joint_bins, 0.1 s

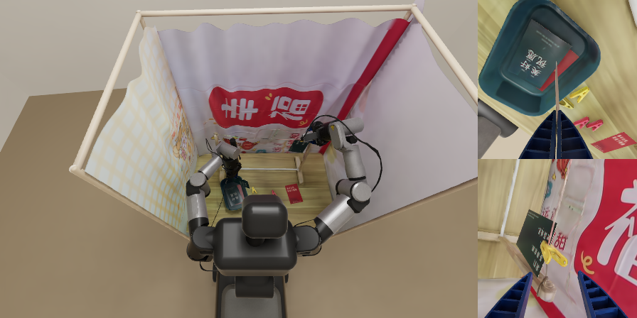R joints -95 -76 49 -63 84 -89 -3, 541 -330 503, 45 23 -86, 83 25 50, 50. L joints -83 32 -66 -50 94 89 -2, 440 82 185, -18 -13 -97, 84 -54 -8, 1. Camera -108 45 1456, 47 1 -88, -1 -100 -2

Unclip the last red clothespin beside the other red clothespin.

128 128 128 128 128 128 128 126 129 118 113 122 112 129 145 0
